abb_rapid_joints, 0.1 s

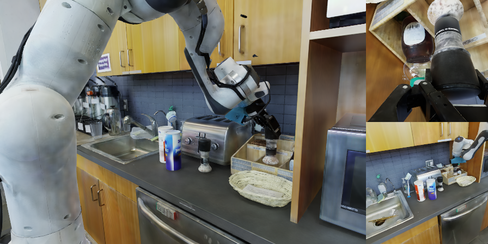R joints -14 29 5 -104 -60 158 78, 754 -139 206, 50 -38 -78, 60 80 0, 55. Camera -102 -438 418, 73 66 -19, 67 -74 -3
MoveAbsJ [-14.0,28.6,4.8,-103.6,-60.2,158.1,77.6], vmax, fine, tool0;
g_MoveTo 55.4;

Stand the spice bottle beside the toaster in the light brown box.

MoveAbsJ [-10.6,36.2,0.5,-98.7,-66.7,161.1,84.8], vmax, fine, tool0;
g_MoveTo 16.1;
